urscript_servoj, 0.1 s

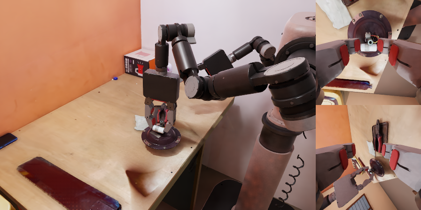R joints -94 114 -158 122 -31 -87 -69, 481 -7 170, 63 53 -57, -59 -16 -79, 89. L joints -145 -107 122 -67 -20 121 37, 450 270 106, 0 1 -100, -99 -14 0, 50. Camera 9 976 752, 46 -71 -54, -84 -55 1
servoj([-1.6457, 1.9944, -2.7541, 2.1239, -0.5489, -1.5123, -1.1982]) # right
rq_move(40) # right
servoj([-2.5310, -1.8737, 2.1277, -1.1752, -0.3430, 2.1159, 0.6495]) # left
rq_move(135) # left

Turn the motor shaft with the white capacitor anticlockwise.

servoj([-2.5122, -1.8733, 2.1325, -1.2145, -0.3429, 2.1368, 0.3217]) # left
rq_move(137) # left
